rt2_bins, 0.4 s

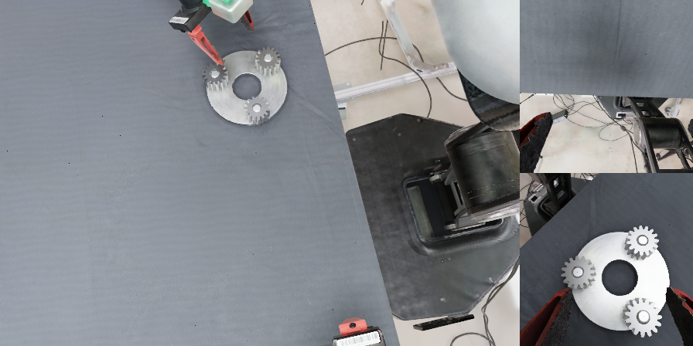R 237 -240 112, -40 48 -78, 77 63 -1, 64. L 173 237 159, -15 -7 -99, 2 -100 7, 93. Camera 273 132 709, -6 -26 -97, -98 22 0

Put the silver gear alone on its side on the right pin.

0 128 128 128 128 128 128 78 128 128 128 128 128 128 0
